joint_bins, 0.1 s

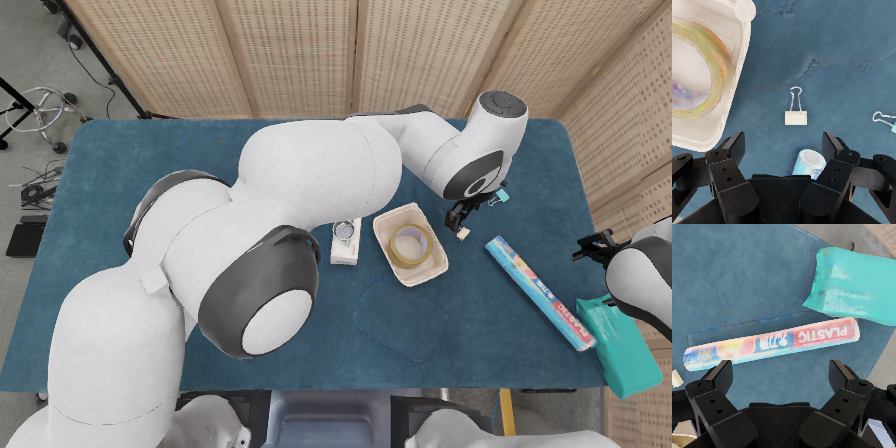R joints 23 -26 -62 -152 -32 134 5, 324 -492 174, 0 0 -100, -89 -46 0, 85. L joints -23 45 -29 -88 11 128 -144, 472 -282 106, -13 -14 -98, 75 -66 0, 70. Camera 139 -8 856, 37 2 -93, 5 -100 0

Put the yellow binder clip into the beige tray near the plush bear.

128 128 128 128 128 128 128 255 126 132 130 129 127 132 128 209
